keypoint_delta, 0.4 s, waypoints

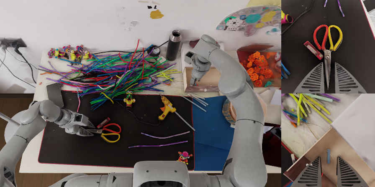R 291 1237 598, 3 100 -3, 69 0 72, 46. L -272 1239 321, 42 90 -5, -10 0 -99, 30. Camera 1256, -1 92 39, 100 1 0

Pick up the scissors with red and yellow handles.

R500500500497500497503500503 L500500502504500529497500470
